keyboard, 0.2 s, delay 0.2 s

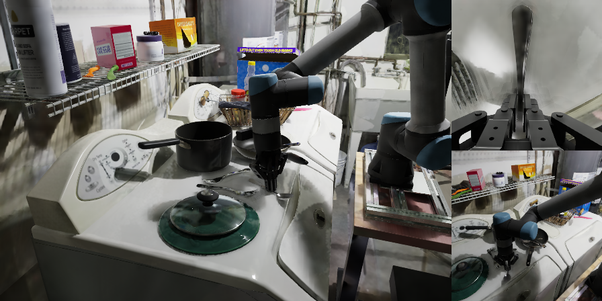R 128 452 840, 11 98 -13, 80 -1 60, 6. Camera 467, 0 38 92, 100 0 0

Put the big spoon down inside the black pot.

> a25 r68 w28 i4 e7 j1 x6
